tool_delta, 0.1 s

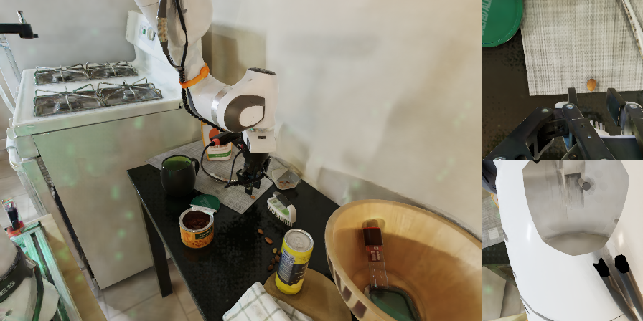R 57 489 606, 0 100 -1, 63 1 78, 36. Camera 537, 2 54 84, 100 -5 0

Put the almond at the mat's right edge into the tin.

R501507520500501500499
